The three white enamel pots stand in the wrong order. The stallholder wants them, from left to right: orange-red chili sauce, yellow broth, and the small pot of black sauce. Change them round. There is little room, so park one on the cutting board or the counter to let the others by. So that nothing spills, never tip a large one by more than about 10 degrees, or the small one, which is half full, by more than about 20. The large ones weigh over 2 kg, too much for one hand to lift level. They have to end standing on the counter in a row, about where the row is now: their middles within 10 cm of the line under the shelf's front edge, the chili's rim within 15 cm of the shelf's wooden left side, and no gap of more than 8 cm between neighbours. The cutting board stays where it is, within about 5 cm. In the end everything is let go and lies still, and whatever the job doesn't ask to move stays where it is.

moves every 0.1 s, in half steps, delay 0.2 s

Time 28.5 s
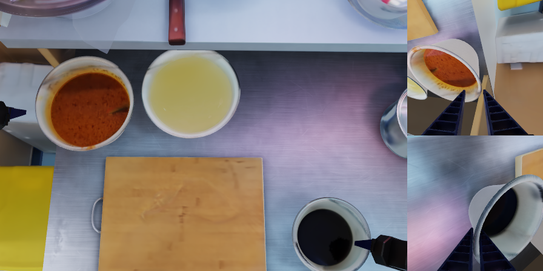C575 R583724249458590509413457522011e620606201 L405703319532591525407525526032e383620236

hold
R493498528500504500490
R489498555500508500490
R485496587502510502490
R484498599502512500490
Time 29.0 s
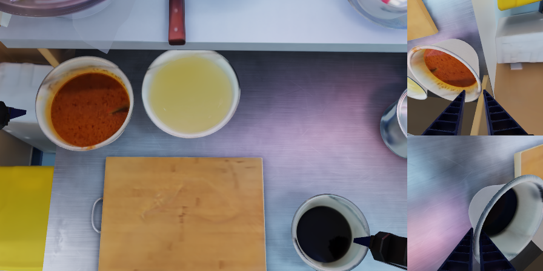C575 R582724255458590510414457526011e620607203 L405703319532591525407525526032e383620236

R482496612504514499490
R478496615502514500490
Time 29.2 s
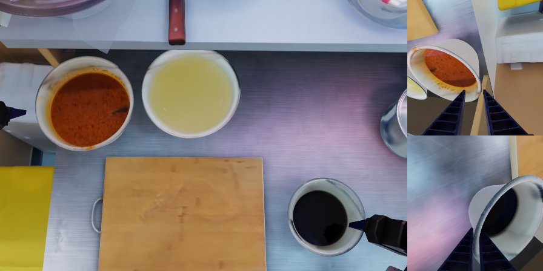C575 R581724265458590512415457530011e620610208 L405703319532591525407525526032e383620236

R477498615502514500490
R472498614504512499490
